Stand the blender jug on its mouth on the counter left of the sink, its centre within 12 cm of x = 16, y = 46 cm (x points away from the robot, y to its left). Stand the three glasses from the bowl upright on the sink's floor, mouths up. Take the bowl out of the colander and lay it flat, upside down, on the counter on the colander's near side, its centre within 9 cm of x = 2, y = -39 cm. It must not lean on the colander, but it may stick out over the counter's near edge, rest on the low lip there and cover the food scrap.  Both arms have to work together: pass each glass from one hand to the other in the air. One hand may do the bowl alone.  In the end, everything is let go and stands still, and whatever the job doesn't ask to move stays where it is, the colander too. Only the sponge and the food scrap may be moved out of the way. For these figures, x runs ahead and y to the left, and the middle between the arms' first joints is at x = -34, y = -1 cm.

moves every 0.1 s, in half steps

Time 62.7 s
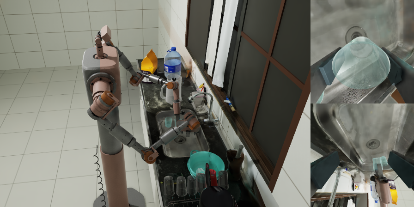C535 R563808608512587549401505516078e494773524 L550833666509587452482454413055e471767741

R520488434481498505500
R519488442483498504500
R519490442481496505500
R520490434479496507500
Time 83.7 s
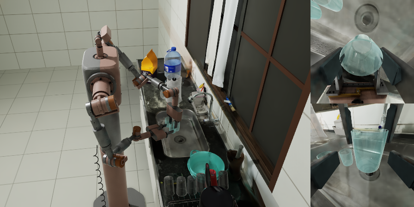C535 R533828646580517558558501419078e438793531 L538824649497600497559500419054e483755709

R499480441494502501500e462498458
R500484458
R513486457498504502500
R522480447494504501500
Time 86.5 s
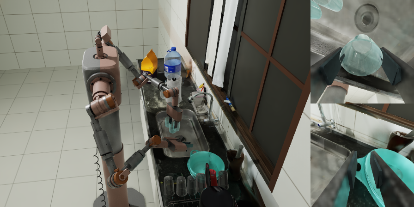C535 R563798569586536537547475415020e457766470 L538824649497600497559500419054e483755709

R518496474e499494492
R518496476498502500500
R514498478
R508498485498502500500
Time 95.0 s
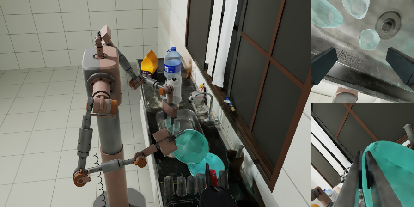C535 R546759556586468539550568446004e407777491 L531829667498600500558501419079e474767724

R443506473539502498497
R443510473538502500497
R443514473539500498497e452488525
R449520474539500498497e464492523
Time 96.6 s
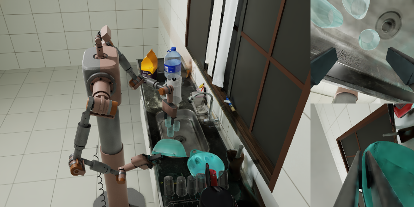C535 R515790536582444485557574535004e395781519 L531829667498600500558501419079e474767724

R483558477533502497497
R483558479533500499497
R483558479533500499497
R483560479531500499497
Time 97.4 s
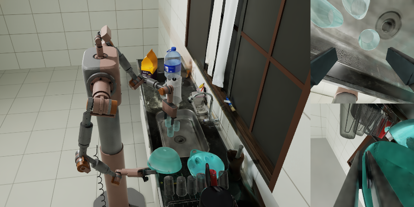C535 R508815526581457461558551564004e400785530 L531829667498600500558501419079e474767724

R487560482526502502497
R487560482526502502497
R489562482526502504497
R491558482524500504497
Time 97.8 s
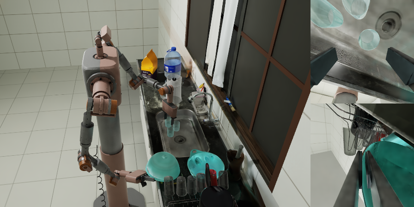C535 R505828523582467453558538572004e403786533 L531829667498600500558501419079e474767724

R490554484522500501497
R495540491512500500497
R498530498
R500520500
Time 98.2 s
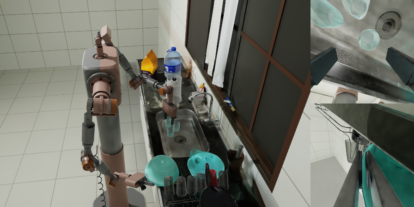C535 R504834521581469450558531575004e406788535 L531829667498600500558501419079e474767724

R500516500
R502510500500502502518
R502504500500502502518
R500502500502500500506e501500492
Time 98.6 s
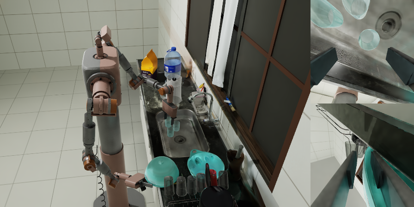C535 R504836521581471449559532574021e408788536 L531829667498600500558501419079e474767724

Re502500490
hold
hold
R489516506503500507500
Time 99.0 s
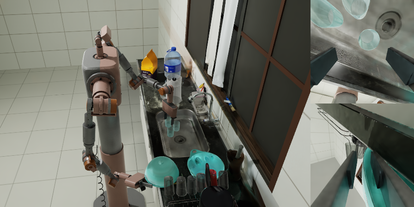C535 R504837521581472449558532575021e408788536 L531829667498600500558501419079e474767724

R480532513506500511500
R469530503507506509500
R461522490507512509500
R454506471505518507500
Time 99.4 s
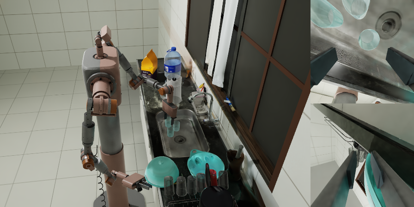C535 R498842520580479443560533573021e404787538 L531829667498600500558501419079e474767724

R448492456503524505500
R458490459504522503500
R465492466504518503500
R470492469502516502500
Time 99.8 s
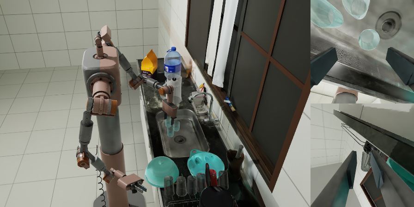C535 R489840512571482432570533564021e399785539 L531829667498600500558501419079e474767724

R474494474502514502500
R479494479502512500500e491498491
R482496483502510500500e496500487
R487496490502506500500
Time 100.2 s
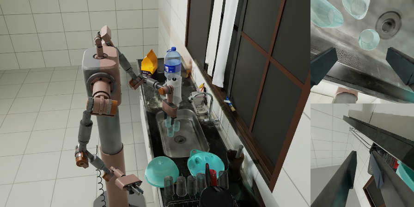C535 R485839508565484426575533558021e397784540 L531829667498600500558501419079e474767724

R489498492502504500500
R489498490500504500500
R489498490500506502500
R489498490502506502500
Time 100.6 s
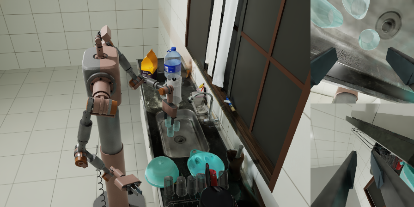C535 R483838506562484423576533555021e396783539 L531829667498600500558501419079e474767724

R491498491
R495500495e502502486
Re506504489
hold
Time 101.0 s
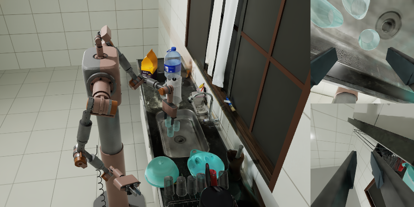C535 R482838505561485422577533555021e395783538 L531829667498600500558501419079e474767724

hold
hold
hold
hold
hold
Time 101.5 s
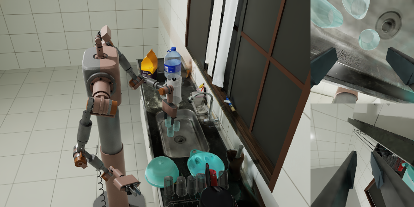C535 R481838505561485422577533555021e395783538 L531829667498600500558501419079e474767724

hold
hold
hold
hold
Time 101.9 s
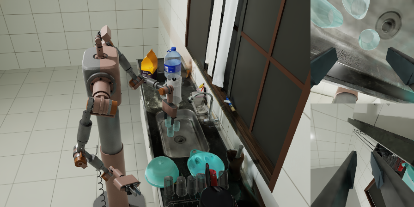C535 R481838505561485422577533555021e395783538 L531829667498600500558501419079e474767724

hold
hold
hold
hold
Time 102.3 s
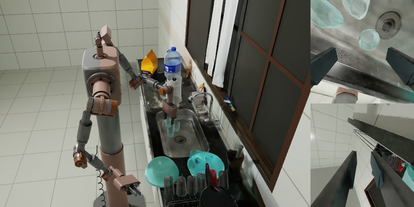C535 R481838505561485422577533555021e395783538 L531829667498600500558501419079e474767724

done
